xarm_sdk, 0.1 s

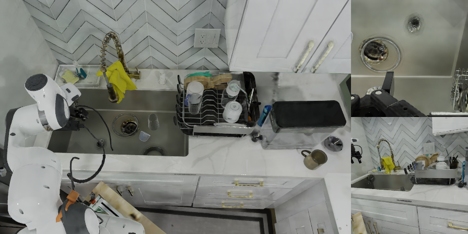R 237 432 212, 13 13 -98, -59 81 3, 87. Camera 54 -250 1178, 41 30 -86, 60 -80 0
arm.set_servo_cartesian([237.4, 432.1, 212.2, 178.3, 10.2, -143.9])
arm.set_gripper_position(836)

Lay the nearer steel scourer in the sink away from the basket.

finish()
